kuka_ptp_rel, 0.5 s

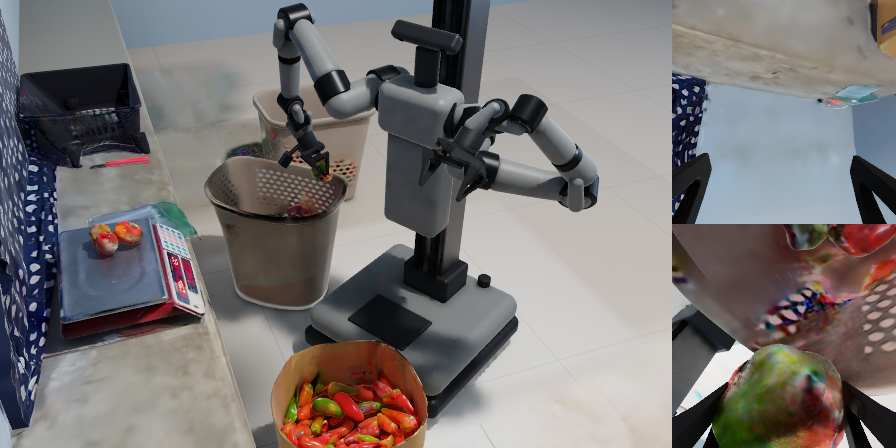R joints 2 132 -76 -120 90 15 -30, -31 -396 480, -17 40 -90, -47 -84 -28, 66. L joints 34 71 113 -142 25 -69 -90, 321 244 835, 77 -1 -64, 3 100 1, 89. Torso joints 280. Base. Camera 1401 885 1594, -63 -54 -56, -65 76 0

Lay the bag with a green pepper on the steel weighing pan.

R: GRIP(60.0)
SET_base({forward 7.6, left -3.7, turn_left 2.91})
